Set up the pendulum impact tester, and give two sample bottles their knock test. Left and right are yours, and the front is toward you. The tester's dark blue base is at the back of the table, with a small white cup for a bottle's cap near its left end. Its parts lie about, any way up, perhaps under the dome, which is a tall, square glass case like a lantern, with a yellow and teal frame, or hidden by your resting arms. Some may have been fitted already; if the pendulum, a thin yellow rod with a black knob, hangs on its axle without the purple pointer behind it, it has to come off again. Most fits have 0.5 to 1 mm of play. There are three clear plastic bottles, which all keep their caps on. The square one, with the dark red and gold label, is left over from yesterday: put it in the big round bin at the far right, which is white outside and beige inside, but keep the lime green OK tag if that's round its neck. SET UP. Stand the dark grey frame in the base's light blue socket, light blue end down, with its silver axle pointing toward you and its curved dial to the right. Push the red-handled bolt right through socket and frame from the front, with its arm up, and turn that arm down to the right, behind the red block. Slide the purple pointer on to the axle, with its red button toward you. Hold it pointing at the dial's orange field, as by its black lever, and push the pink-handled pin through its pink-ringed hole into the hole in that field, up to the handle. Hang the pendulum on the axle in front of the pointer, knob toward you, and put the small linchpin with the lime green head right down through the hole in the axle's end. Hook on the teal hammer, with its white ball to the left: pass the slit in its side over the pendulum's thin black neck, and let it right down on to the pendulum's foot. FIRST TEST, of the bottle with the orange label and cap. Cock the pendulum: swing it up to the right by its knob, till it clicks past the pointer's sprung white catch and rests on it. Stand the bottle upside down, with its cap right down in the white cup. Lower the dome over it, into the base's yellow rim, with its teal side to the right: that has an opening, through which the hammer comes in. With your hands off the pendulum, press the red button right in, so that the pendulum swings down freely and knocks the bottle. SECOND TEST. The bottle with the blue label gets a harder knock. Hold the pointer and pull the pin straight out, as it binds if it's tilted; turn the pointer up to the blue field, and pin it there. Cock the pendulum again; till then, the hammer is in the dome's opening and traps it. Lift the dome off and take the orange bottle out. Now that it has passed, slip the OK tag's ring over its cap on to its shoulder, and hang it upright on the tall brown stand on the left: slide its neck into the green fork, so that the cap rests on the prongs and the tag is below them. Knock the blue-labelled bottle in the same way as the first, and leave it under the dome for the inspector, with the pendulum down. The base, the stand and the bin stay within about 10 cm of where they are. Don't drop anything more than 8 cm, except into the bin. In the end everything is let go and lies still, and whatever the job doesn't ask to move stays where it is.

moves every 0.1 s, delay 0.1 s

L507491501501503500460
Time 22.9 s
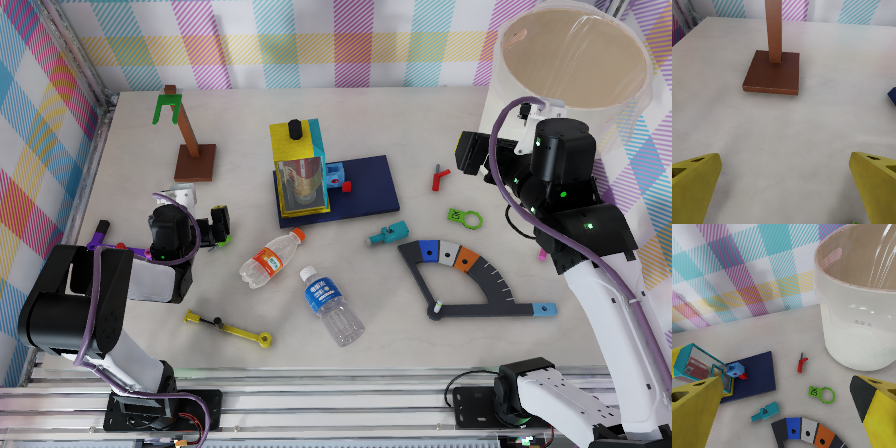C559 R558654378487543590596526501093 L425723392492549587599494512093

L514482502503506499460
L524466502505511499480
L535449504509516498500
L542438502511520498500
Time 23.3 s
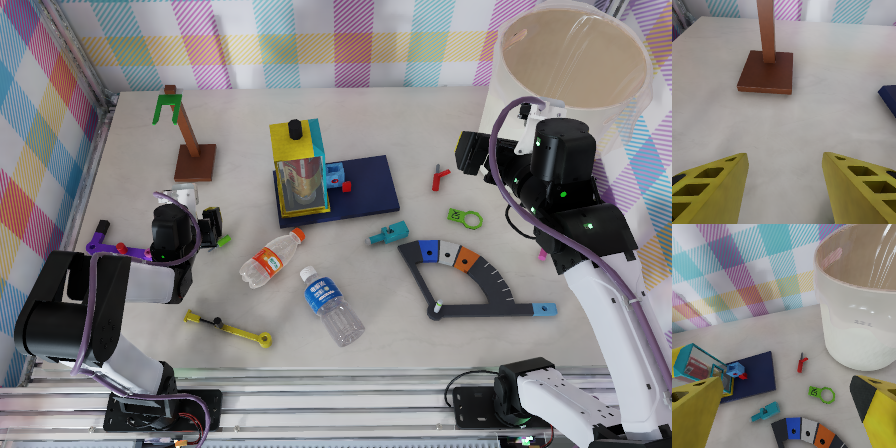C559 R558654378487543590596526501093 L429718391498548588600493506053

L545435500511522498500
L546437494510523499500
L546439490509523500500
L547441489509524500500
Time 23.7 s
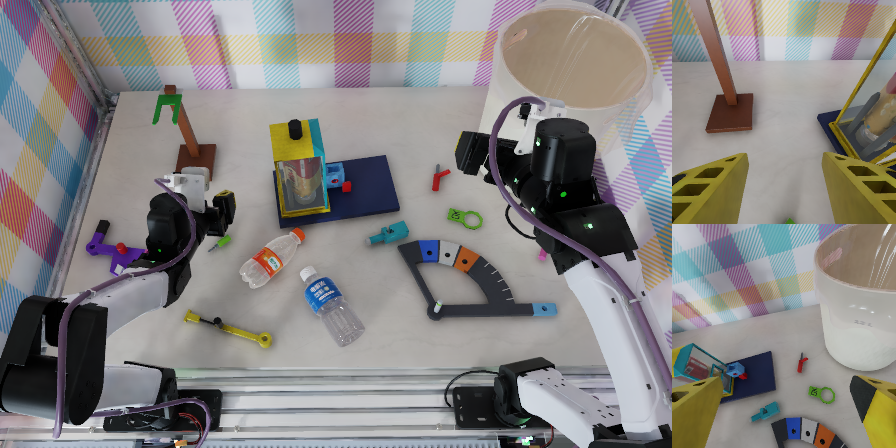C559 R558654378487543590596526501093 L442699390518537591598490484053

L548441489510524500500
L550442493511524500500
L552442497512524500500
L547451505511521500500
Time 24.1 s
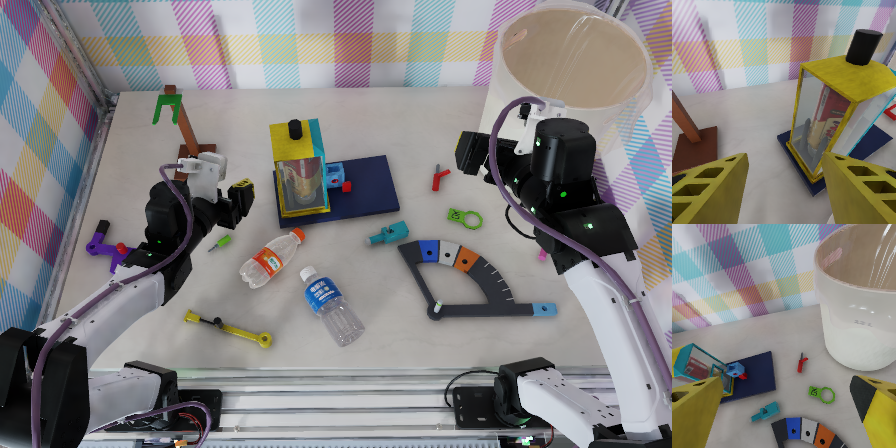C559 R558654378487543590596526501093 L456684388539529588592491462053

L540462510510517500500
L532477513507513500500
L527482511506510500500
L521476509508508499500
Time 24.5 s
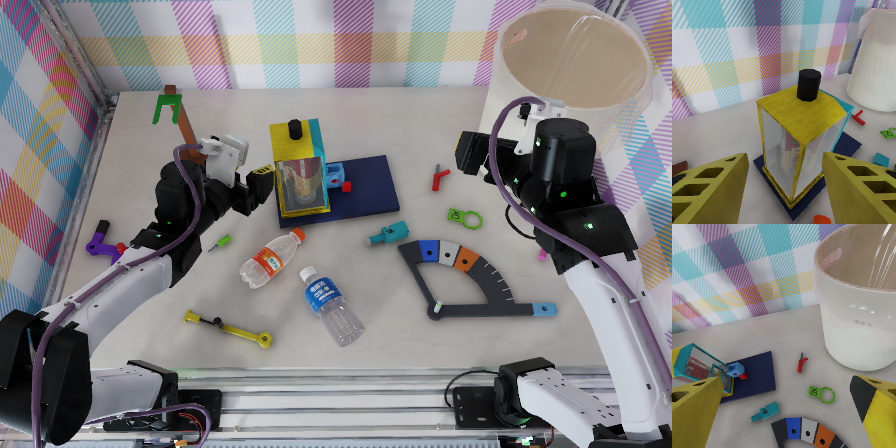C559 R558654378487543590596526501093 L466681391550528582587492450053

L518471509510507498500
L516472510511506498500
L516475510510505498500
L515476510510505499500
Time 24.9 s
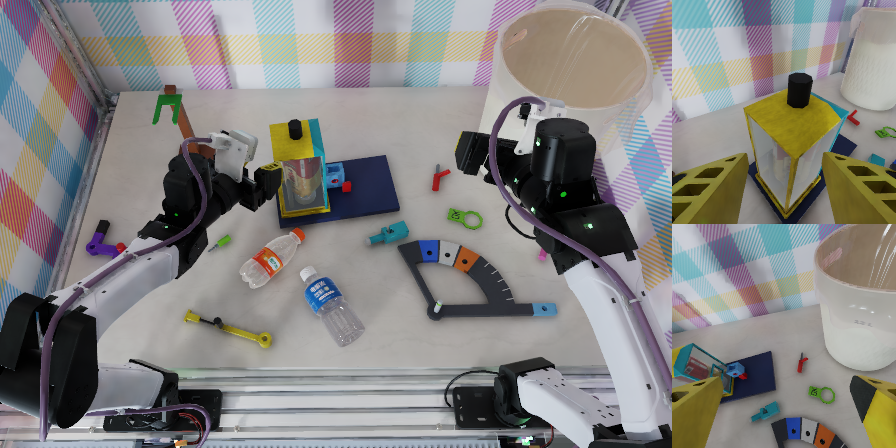C559 R558654378487543590596526501093 L469680394553527581585493447053

L515474510510504498500
L514473510510504498500
L514474509510504498500
L511474507510504498500
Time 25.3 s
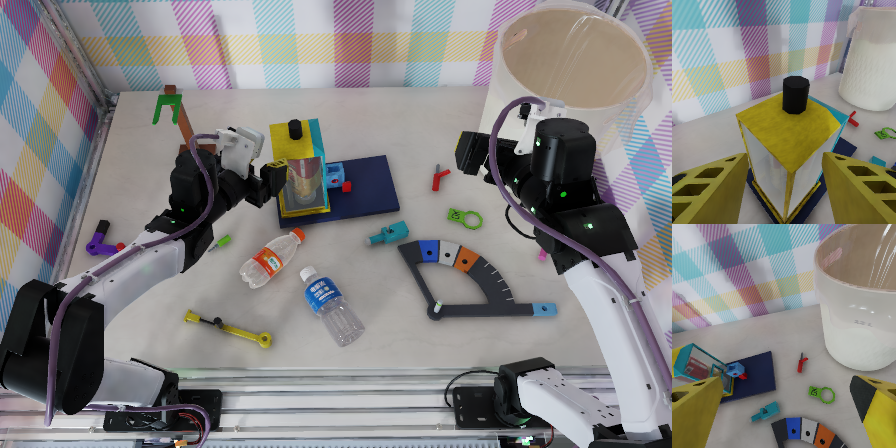C559 R558654378487543590596526501093 L471680396554526580584493446053

L509475505509503498500
L508475504509503498500
L508475504509503498500
L508475504509503498500
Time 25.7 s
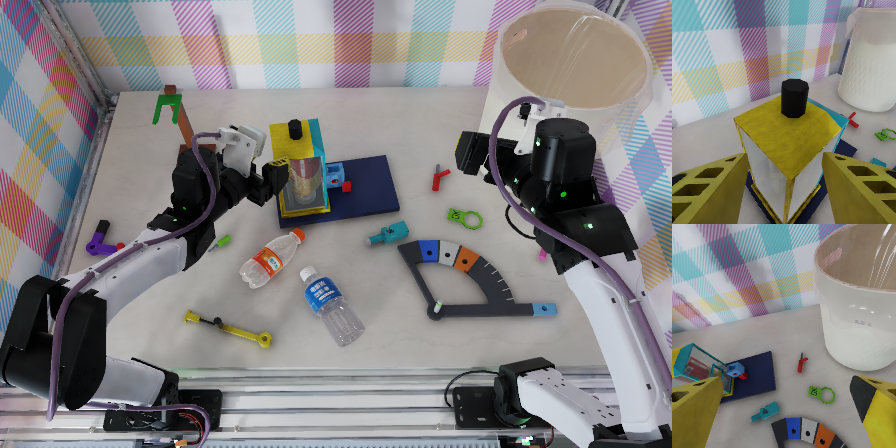C559 R558654378487543590596526501093 L472680396554525580584494445053

L508476504509503498500
L506479503507502499500
L504487501505502499500
L502495500
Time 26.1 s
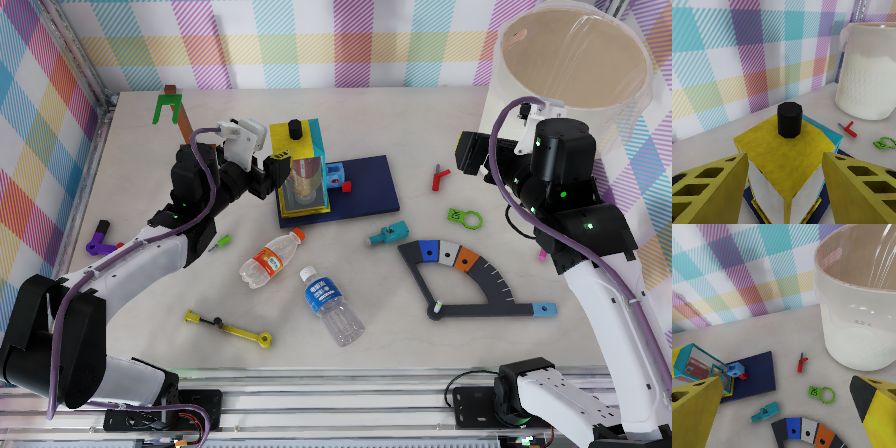C559 R558654378487543590596526501093 L474674397556518580582496443053

hold
L500502500
L499503500
L499503500
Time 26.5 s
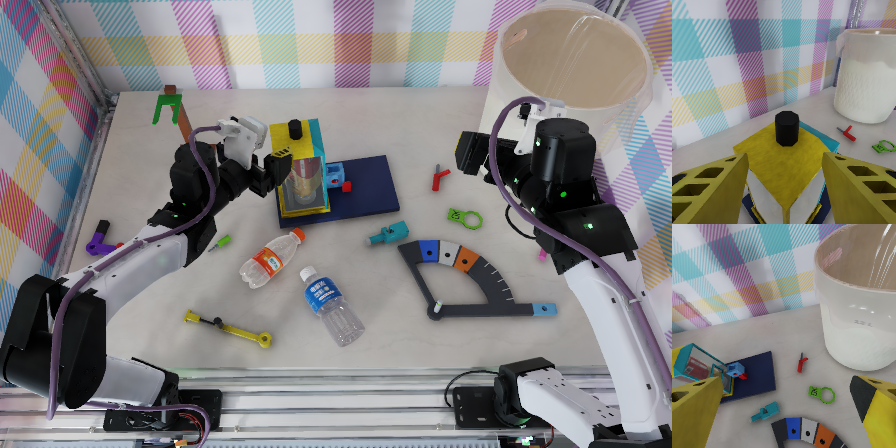C559 R558654378487543590596526501093 L474673397557517580582497442053

L499503500
L499503500
L499503500
L499503500
L499503500
L499503500
L505504506
L511506513498499501500
L515505518
L514498519
L508494514502498500500
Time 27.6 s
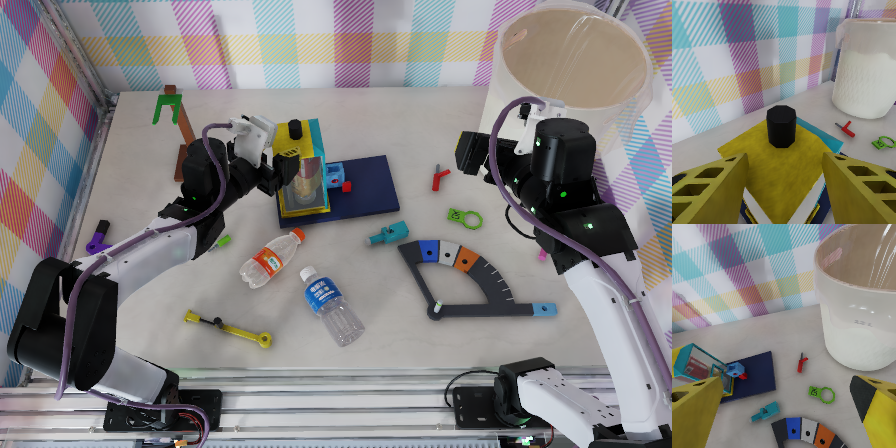C559 R558654378487543590596526501093 L479678401559521578580496440053

L504493513502497499500
L504492512503497499500
L505492512503497499500
L503492510503497499500
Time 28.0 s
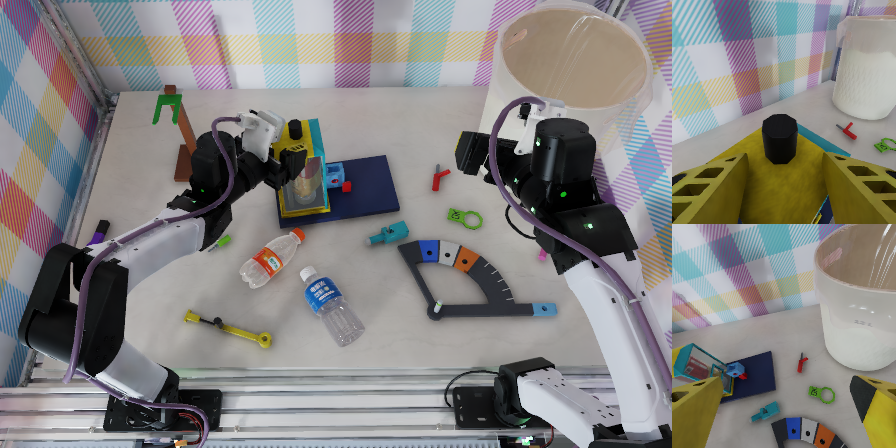C559 R558654378487543590596526501093 L481678404559521578580496441053

L503493509502497499500
L503494510502497499500
L504494511502497499500
L504495511502497499500
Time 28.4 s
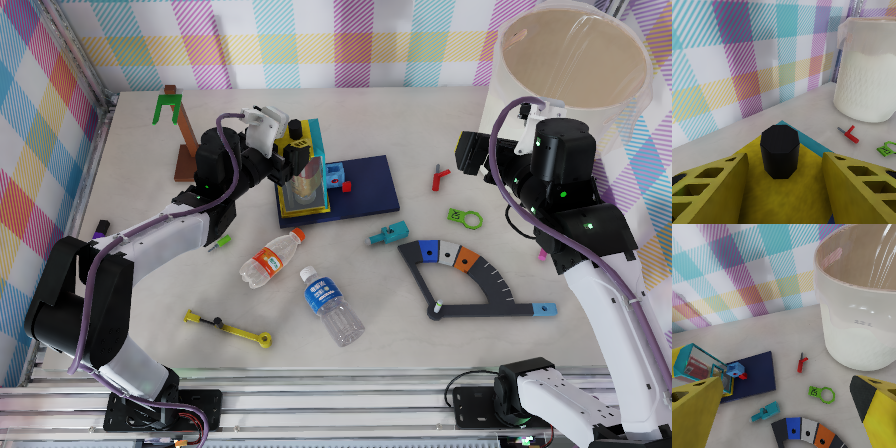C559 R558654378487543590596526501093 L482678406559520578580496441053

L503496508501497499500
L501496506501497499500
L500496504501497500500
L499497504501497500500
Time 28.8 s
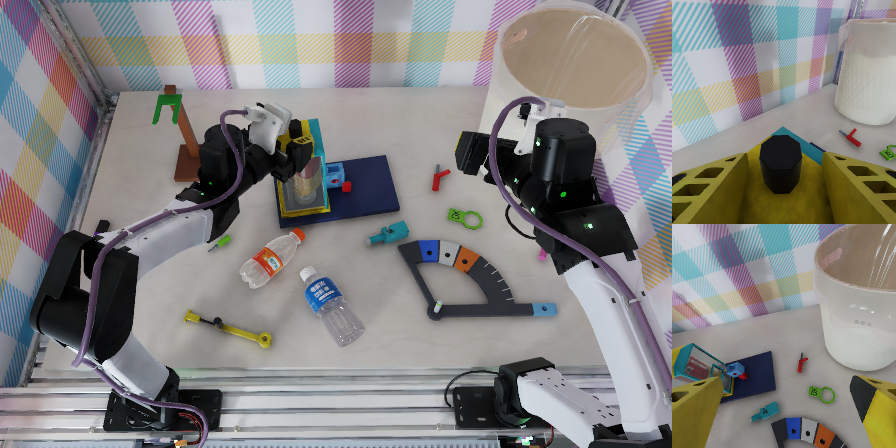C559 R558654378487543590596526501093 L483677407559520579580497441053

L499497504501497500500
L500497504
L500497503
L499497502
L499497501
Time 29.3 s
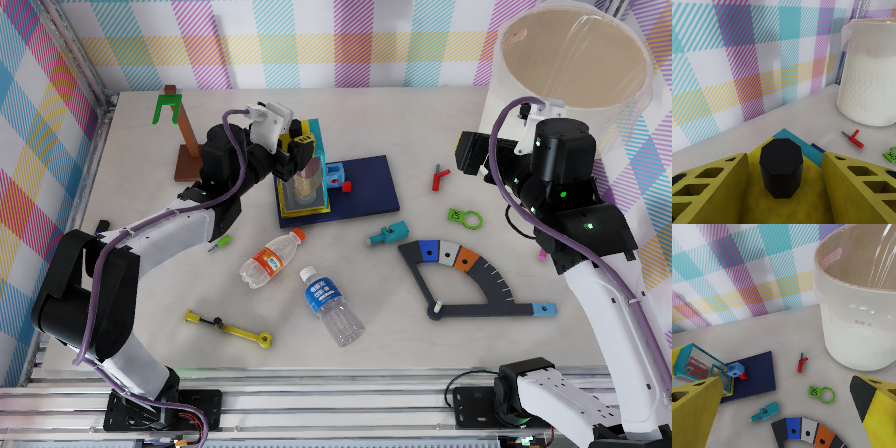C559 R558654378487543590596526501093 L483677408557520580582497442053

L499498501
L500498500
L500498500
hold
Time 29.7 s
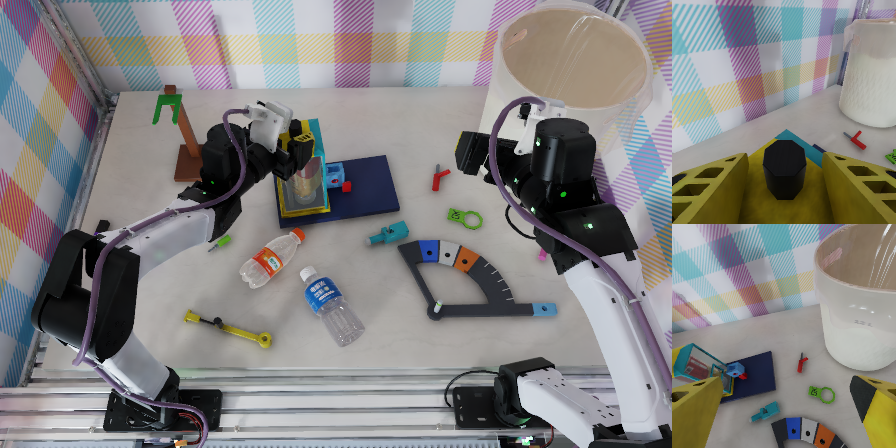C559 R558654378487543590596526501093 L483677408556519580582497443053

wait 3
L500499499500500499460
L500499499500500499460
L500499499500500499467
L500500499500501500477
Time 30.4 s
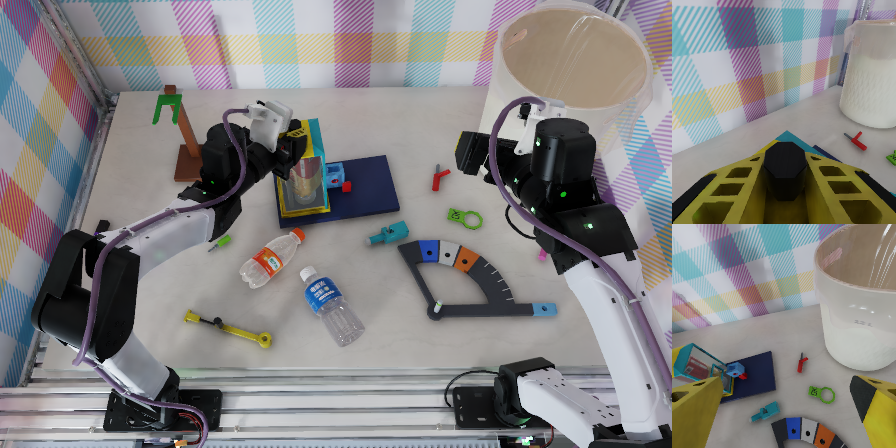C559 R558654378487543590596526501093 L482677408556519580582498443024

L500500499500501499477
L500500499499500499477
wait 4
L500489499
L500479499
L499462499
L499447498
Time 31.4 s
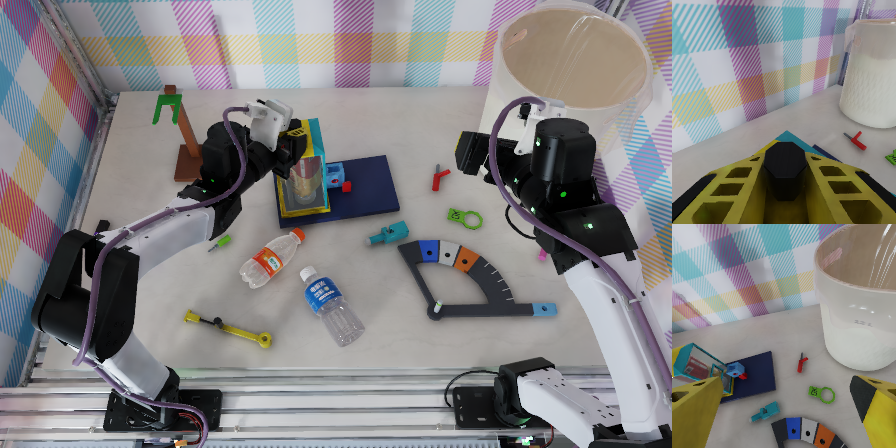C559 R558654378487543590596526501093 L483676409556522580582496444024

L498430496
L497417493505501499490
L497429491506501498490
L496429490506501499490
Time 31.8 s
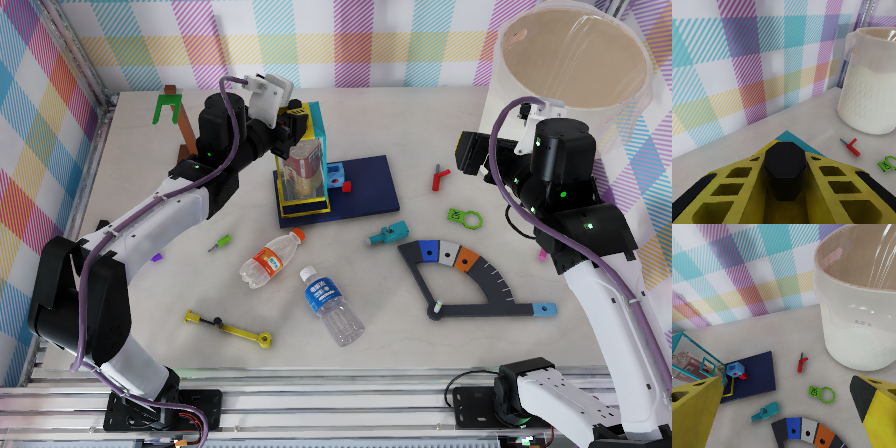C559 R558654378487543590596526501093 L483661411556523580583495444024

L496433489504501500490
L497426490503501500490
L496418490505501499490
L496420490505501499490
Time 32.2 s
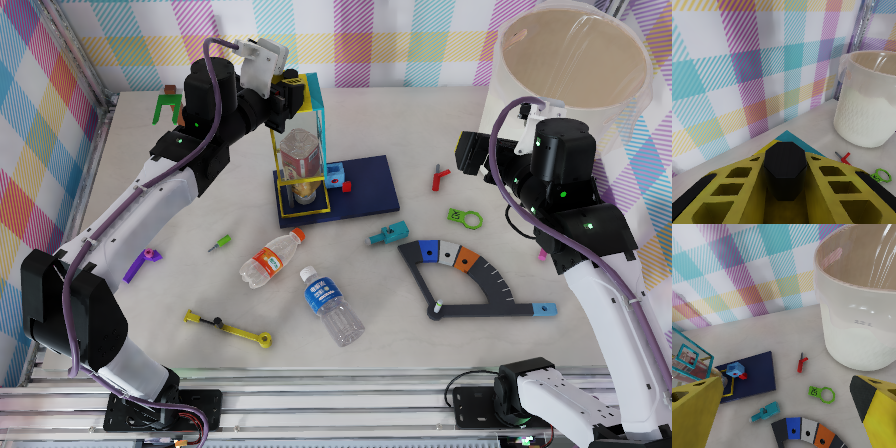C559 R558654378487543590596526501093 L483642410556521580583496444024

L497430491
L488445499
L479459507497501503490
L470480513495502503490
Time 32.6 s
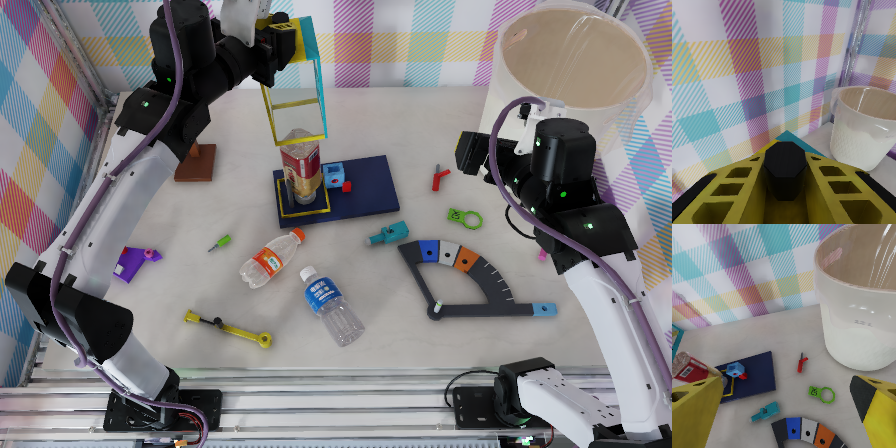C559 R558654378487543590596526501093 L481616409557514581582497443024

L460492518496502503490
L458499518497503502490
L475499510499505502490
L480496511502508500490
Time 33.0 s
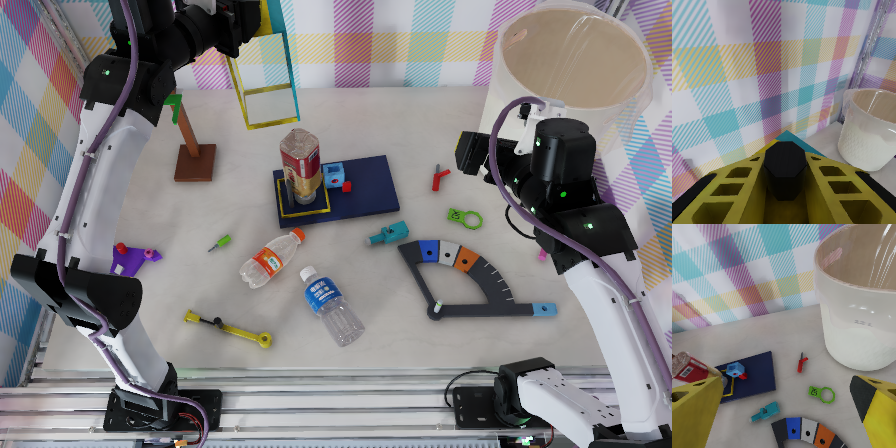C559 R558654378487543590596526501093 L467616417554519582584493446024

L480493513505511498490
L475490519507512497490
L477489515508509498490
L483493518509509498490
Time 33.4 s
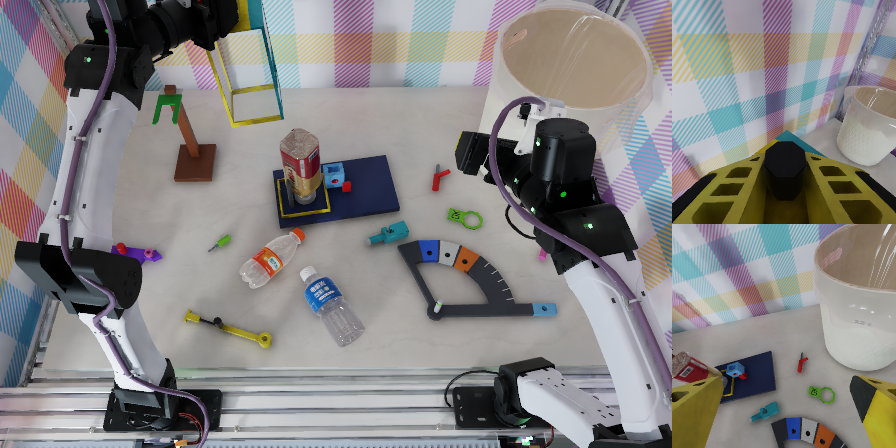C559 R558654378487543590596526501093 L458619424559520578581488443024

L490495518510510498490
L488498523512510498490
L490494518511507498490
L491499519511504499490
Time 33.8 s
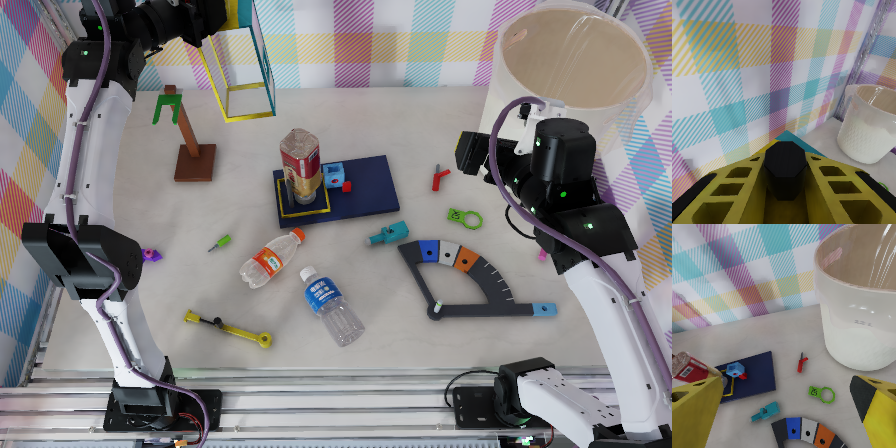C559 R558654378487543590596526501093 L454625431564518575577487438024

L497504519510504500490
L500513523509504501490
L499516521507503501490
L500525523505501502490
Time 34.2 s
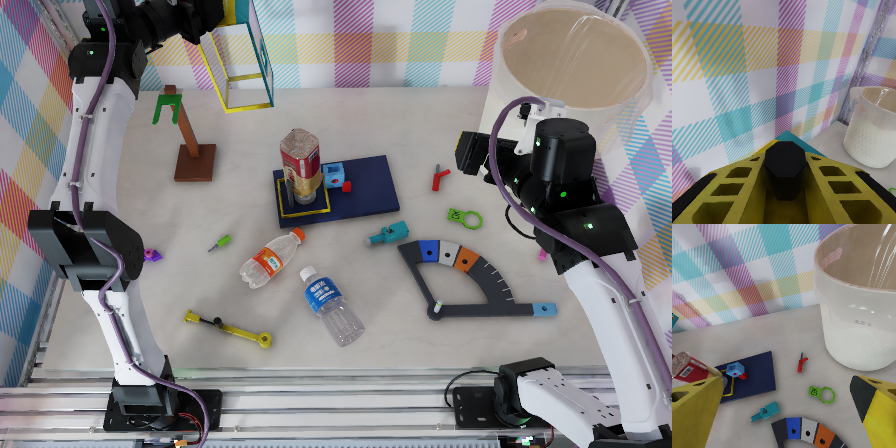C559 R558654378487543590596526501093 L454629436565515575576489436024

L502527523505500502490
L504527525506500503490
L503519520507499503490
L504522520506498503490
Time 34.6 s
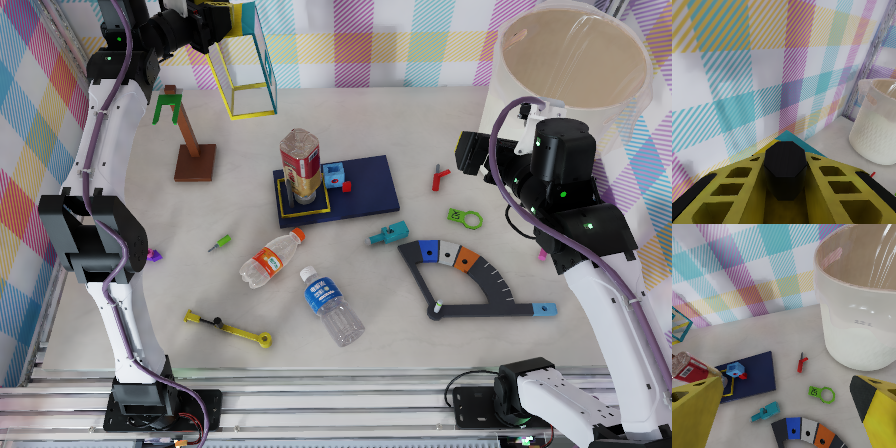C559 R558654378487543590596526501093 L454640443564517575577487437024

L508525519507498504490
L512528521507498505490
L510522518507499504490
L510526518507498505490
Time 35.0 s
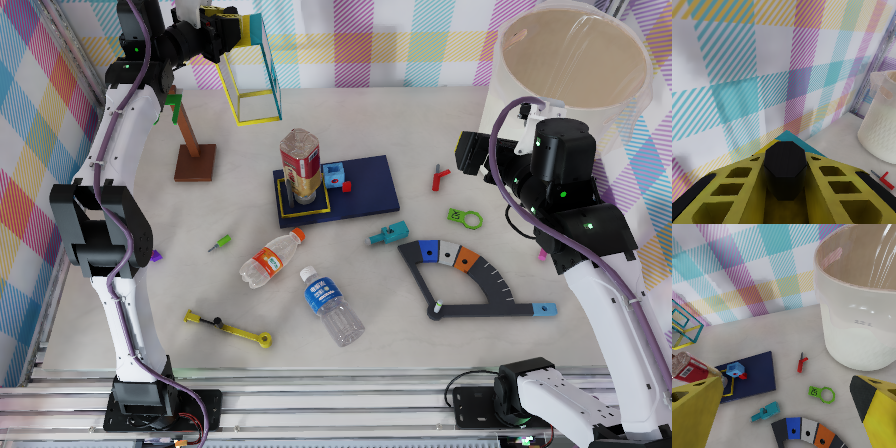C559 R558654378487543590596526501093 L457650447563519576578487439024

L509528517507497505490
L510531518508497506490
L509522515508498505490
L508525514507498505490
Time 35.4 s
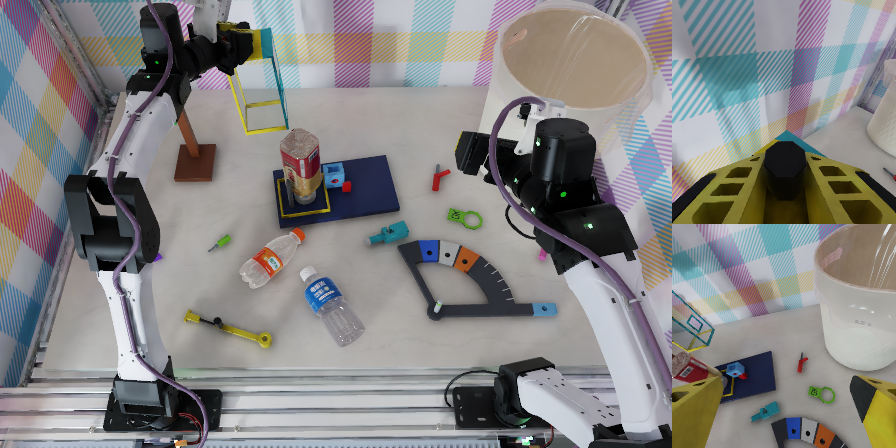C559 R558654378487543590596526501093 L460661451560522577580488441024

L507525513508498505490
L507524512508498505490
L506524511508499505490
L505522508508499504490
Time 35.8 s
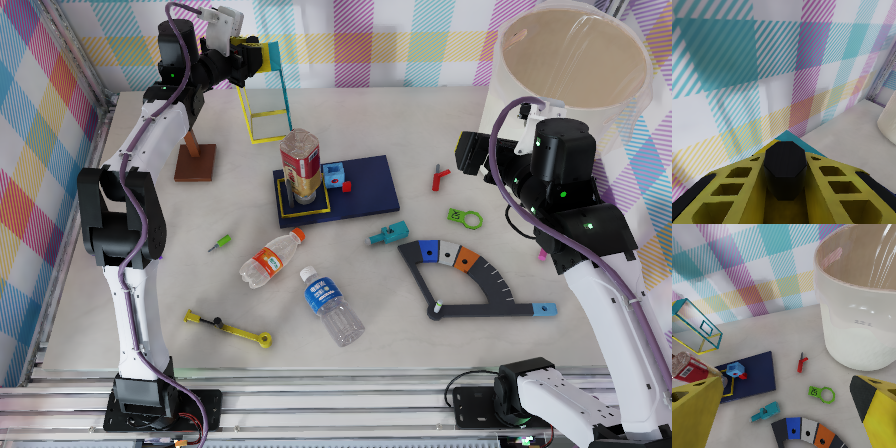C559 R558654378487543590596526501093 L461671453558524578581489442024

L503516506509500504490
L502510505509500503490
L502505505509500503490
L502503504509501503490
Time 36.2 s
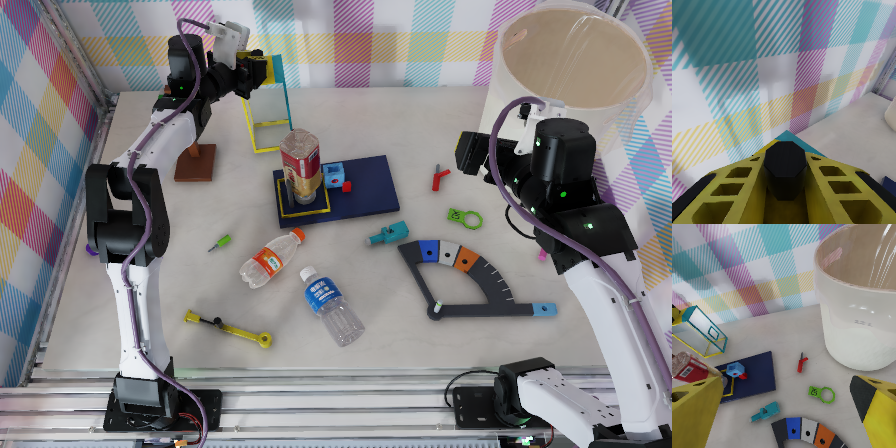C559 R558654378487543590596526501093 L462678454558524578582490443024

L502503504509501503490
L502505504508501503490
L503507503507501503490
L502508503507501503490
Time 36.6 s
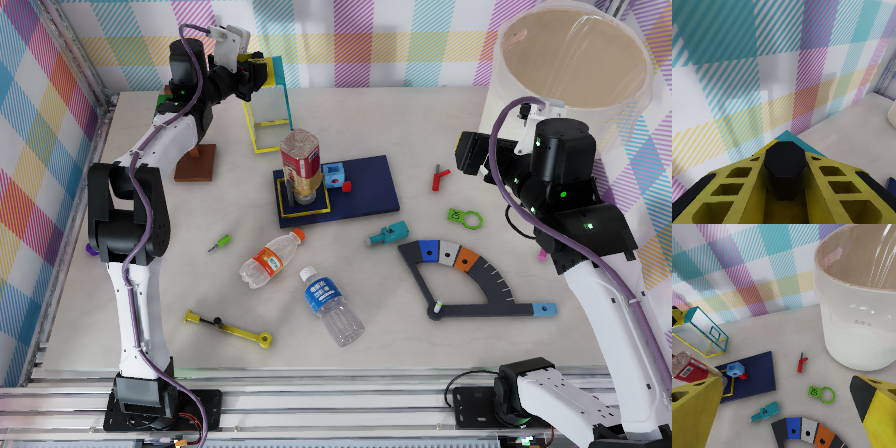C559 R558654378487543590596526501093 L462679454557523579582491443024

L502505502507501503490
L503502502507501503490
L502502502506501503490
L502502502506501503490
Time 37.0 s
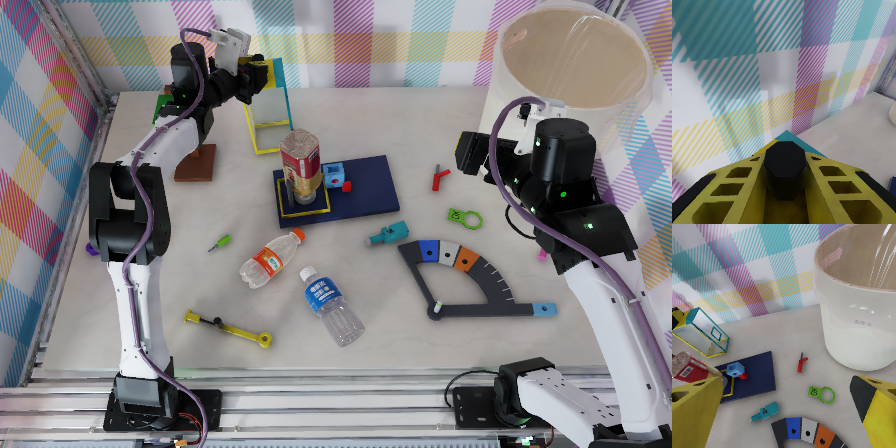C559 R558654378487543590596526501093 L462680454558522579582491443024

L502502502506501503490
L502502502505501503490
L502502502504501502490
L502501501503500502490
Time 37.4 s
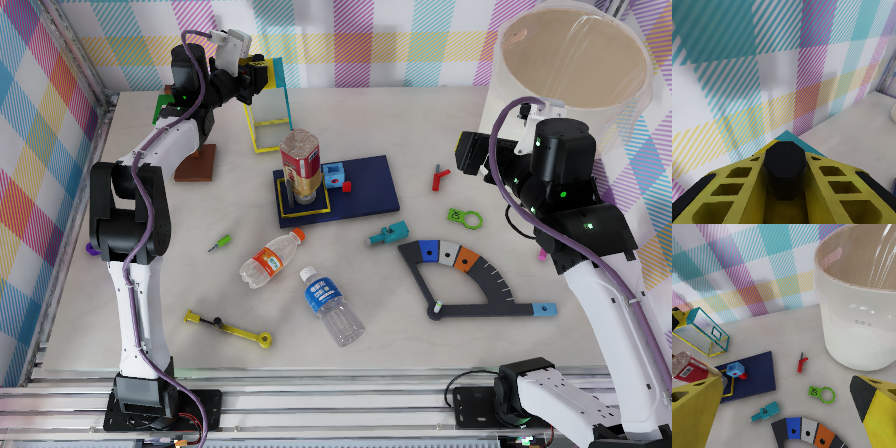C559 R558654378487543590596526501093 L462680455558521579581495442024

hold
hold
hold
hold
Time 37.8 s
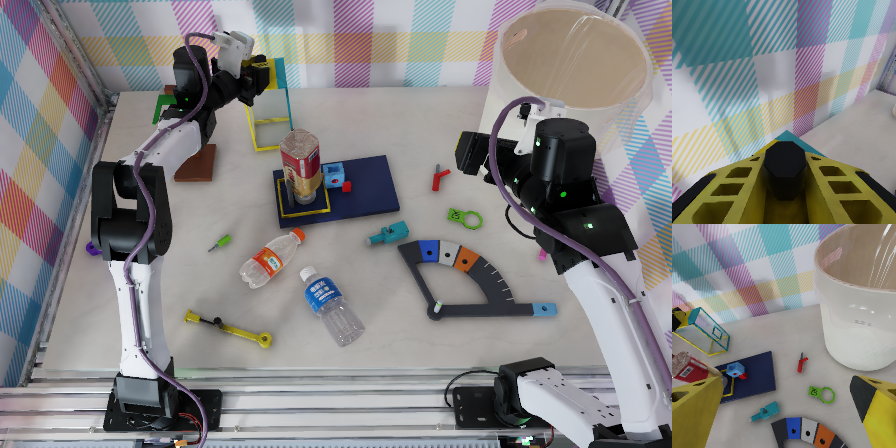C559 R558654378487543590596526501093 L463681455558520579581497441024

hold
L499500501500500500540
L499500501500500500540
L499501500499500500530
L499506499497500500500
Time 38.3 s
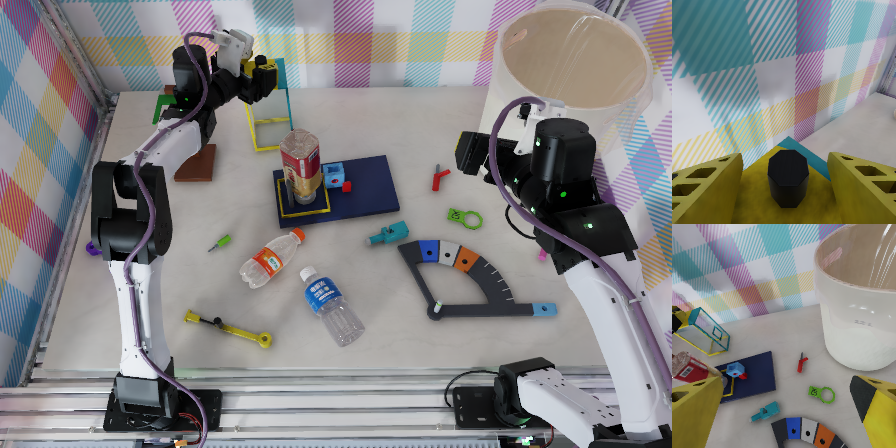C559 R558654378487543590596526501093 L463679455558517580581498441062

L499507499496500500500
L499507499496500500500
L499507499496500500500
L499507499496500500500
L499507499496500500500
L499506500497500500500
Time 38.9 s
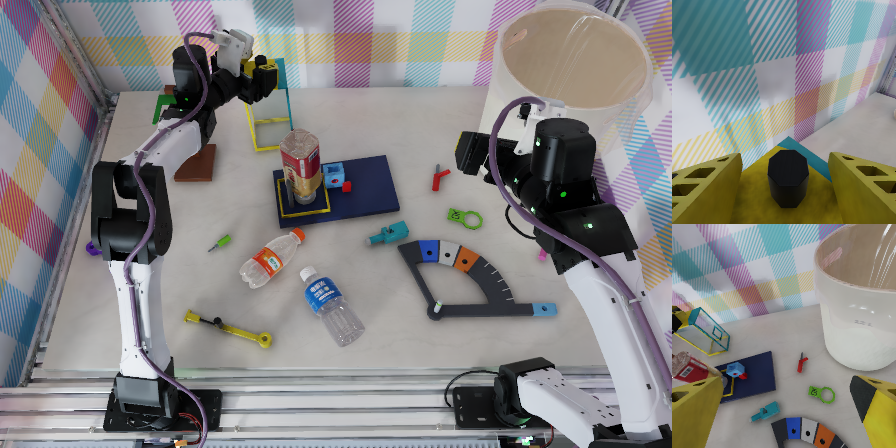C559 R558654378487543590596526501093 L463680455558518579581498441062

L499504500
hold
hold
hold
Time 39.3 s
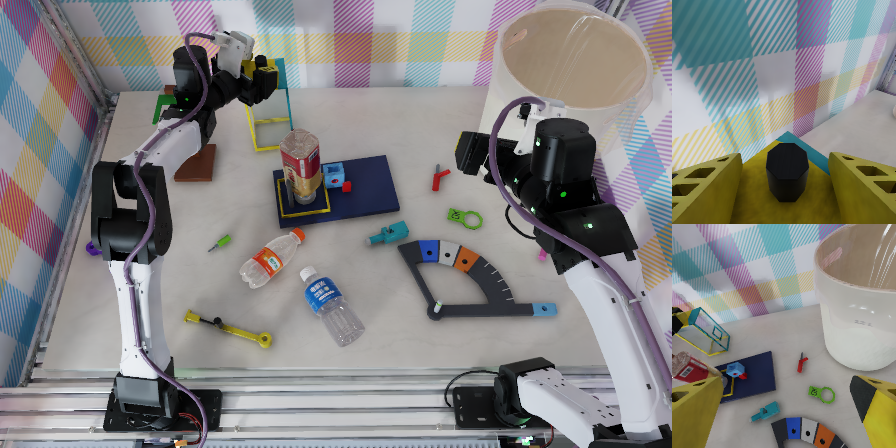C559 R558654378487543590596526501093 L463681455558520579581497441062

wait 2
R491504503500496499500 L496498495
R481509506501493498500 L491497489
R470515510501488497500 L488496483
R461518513503484496500 L486491477
R464512513504485496500 L485490476
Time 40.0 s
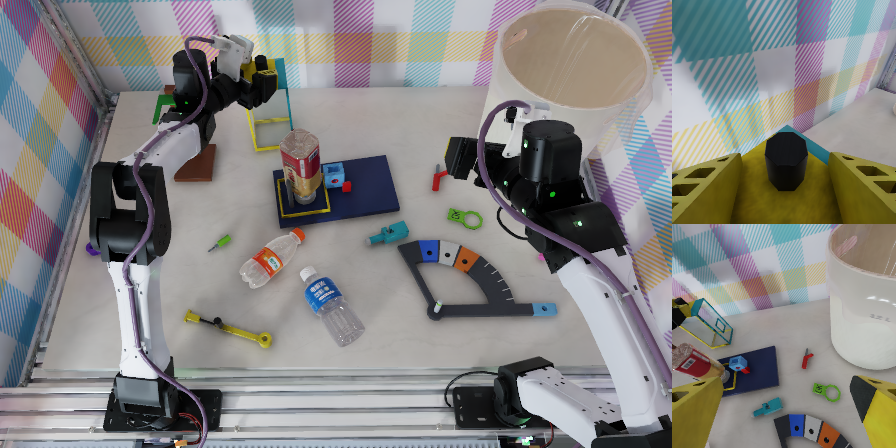C559 R552660379481546587597525508093 L461683452557521579582497442062

R462509514506484496500 L486487476
R460506515507483496500 L488482476502502499500
R459507514507483496500 L488480476503502499500
R458509514507482496500 L492477481504502499500
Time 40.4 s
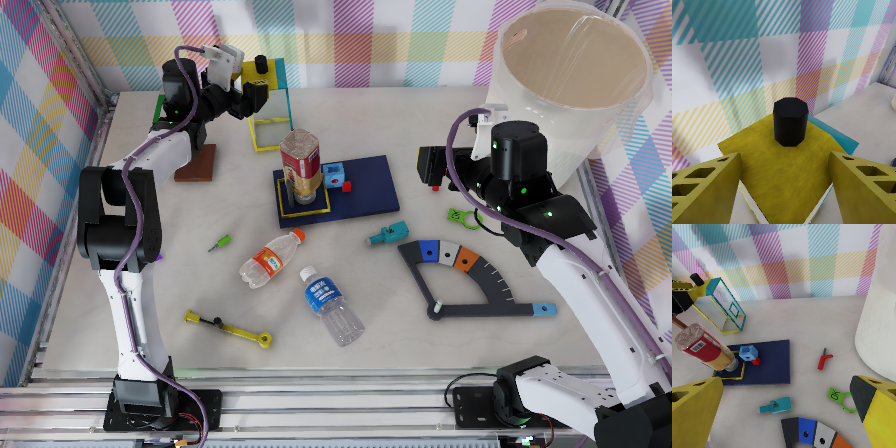C559 R541666383470547583595521523093 L457685447556524579582494443062

R457509514507482497500 L496475486506503499500
R458508514508482497500 L498474489506503499500
R457509514508482497500 L499475489506502499500
R456509513508481497500 L498475490506502499500
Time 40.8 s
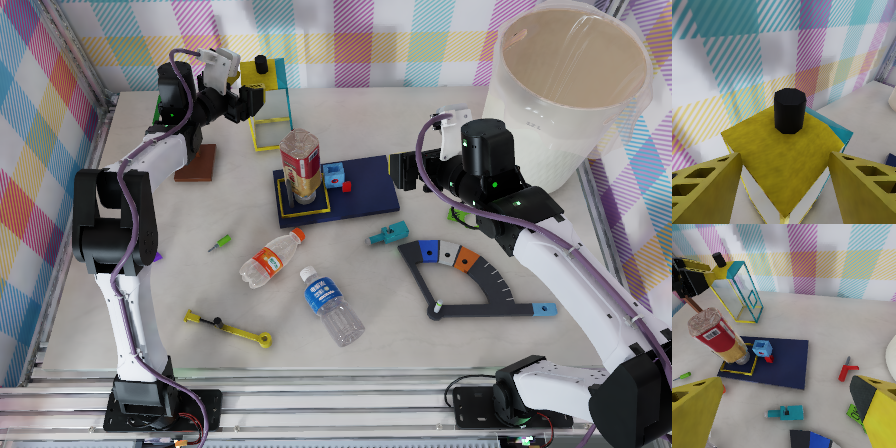C559 R529672386458547578591517538093 L456685446557524579582494443062

R457508512507482497500 L498475490506502499500
R456509512507481497500 L498474493507502499500
R455506513508481497500 L498480496506501500500
R456501513509481498500 L500490498503501500500
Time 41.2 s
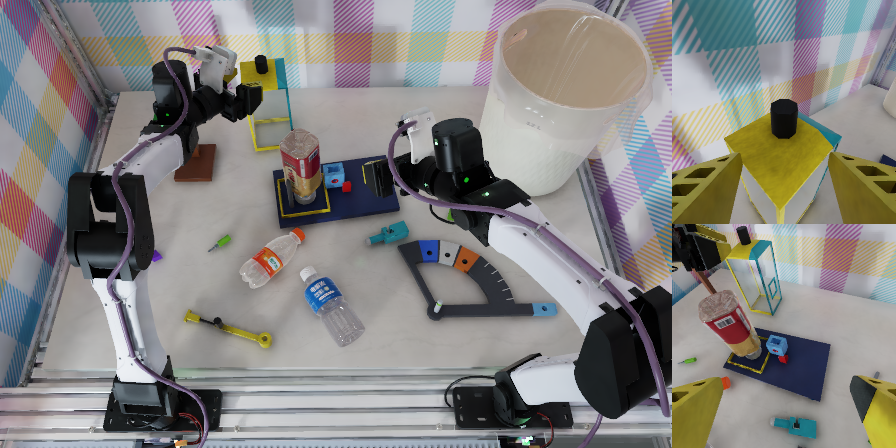C559 R518681389448550569584513553093 L455678444558520579581496442062

R454496515510481499500
R452493516511480500500 L500506500
R453493515510481500500 L500506501
R456495513509481500500 L500505501
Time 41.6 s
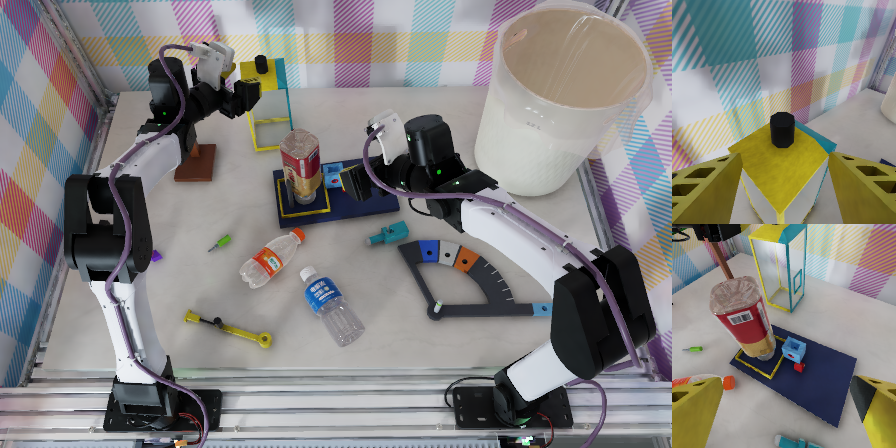C559 R507686393439551561574510566093 L455677444559519579581496441062

R460495511509483500500 L500504501
R464494509508485500500 L500504501
R469493508508486500500 L500504501
R474492506507489501500 L500504501
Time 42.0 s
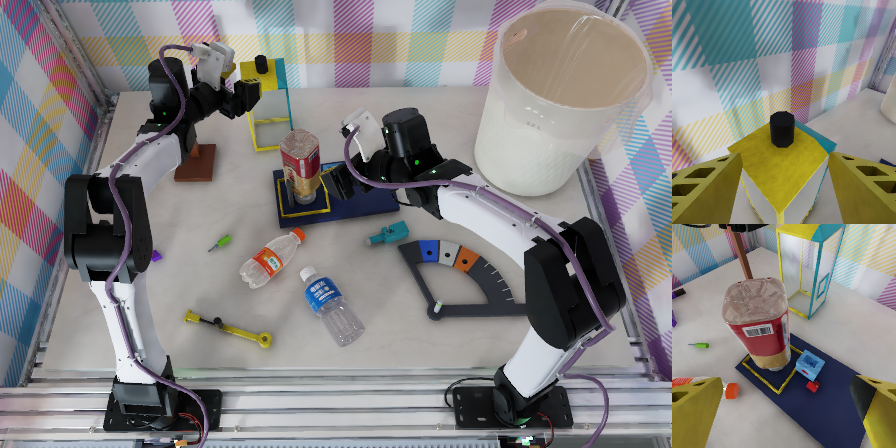C559 R498690396433551554565507575093 L455677444559519579581496441062

R478492505506490501500 L500504501
R480492504506491501500 L500504501
R480492505506492501500 L500504501
R481494504505492501500 L500504501
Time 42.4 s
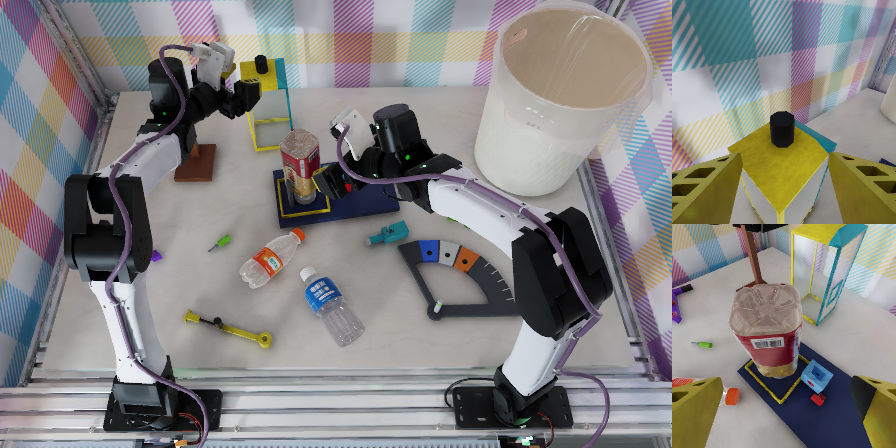C559 R494690397430551550561505579093 L455677444559519579581497441062

R481495504505493501500 L500504501
R482495504504493501500 L500504501
R483494504504493501500 L500503501
R486492503504494502500 L500503501
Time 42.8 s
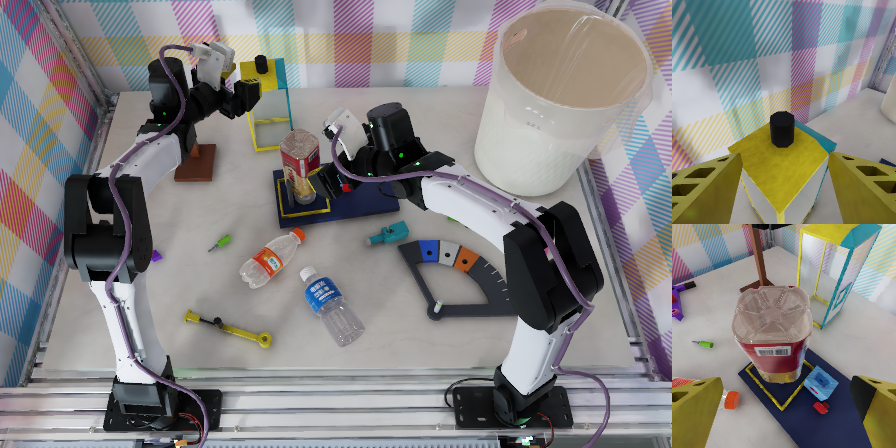C559 R492691398429551548558504581093 L455677444559519579581497441062

R489492501504495502500 L500503501
R490493500503496501500 L500503501
R491493501503496501500 L500503501
R491493501503496501500 L500503501
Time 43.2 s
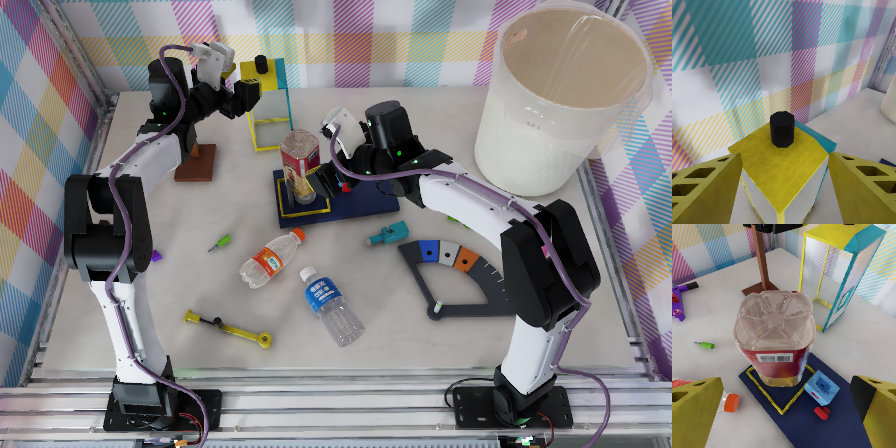C559 R491691398428550548557503582093 L455677444559519579581497441062

R492495501503497501500 L500503501
R495498500 L500503501
R497499501 L500503501
R499498502 L500503501
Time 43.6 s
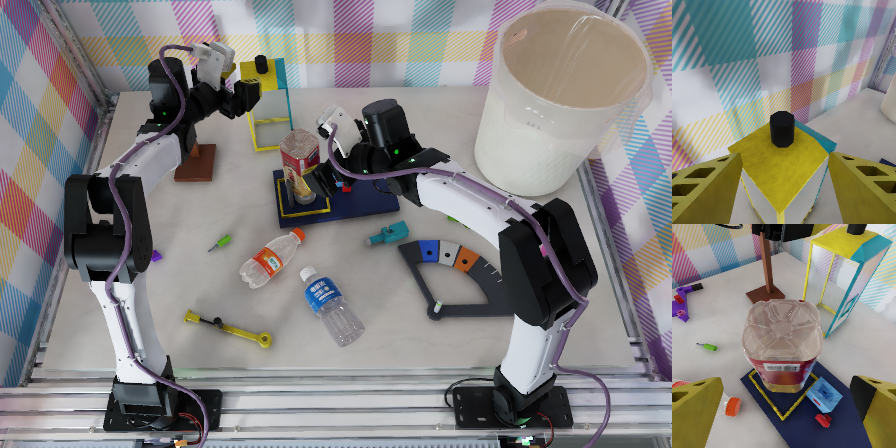C559 R489690398426549546554502584093 L455677444559519579581497441062

R499498502 L500503501
R500498501 L500502501
R500498501
hold
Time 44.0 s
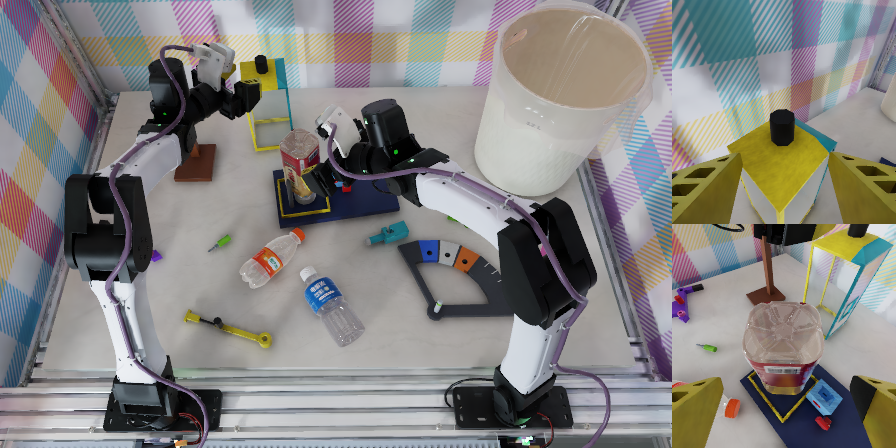C559 R489690398426548547554502584093 L455678444559520579581496441062

hold
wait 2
R494504504500499500500
R488508508500497500500
R483511510500496500500
